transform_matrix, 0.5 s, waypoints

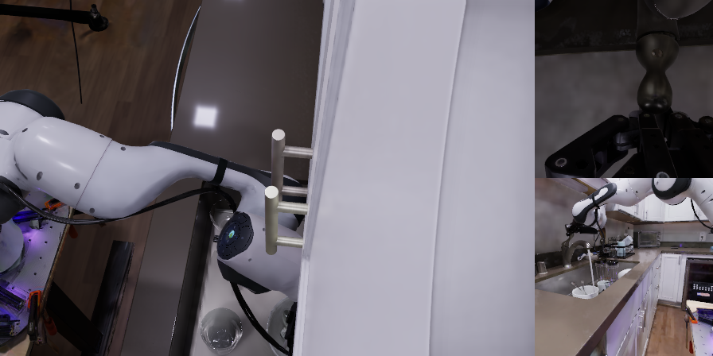R 897 -177 225, 83 -13 -55, 16 99 1, 10. Camera 697 -439 1135, -6 48 -87, 99 12 0
matrix: -0.540 0.158 0.827 0.897 0.097 0.987 -0.125 -0.177 -0.836 0.013 -0.549 0.225; gripper: 0.010

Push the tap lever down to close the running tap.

matrix: -0.660 0.117 0.742 0.822 0.072 0.993 -0.093 -0.119 -0.747 -0.007 -0.664 0.241; gripper: 0.040
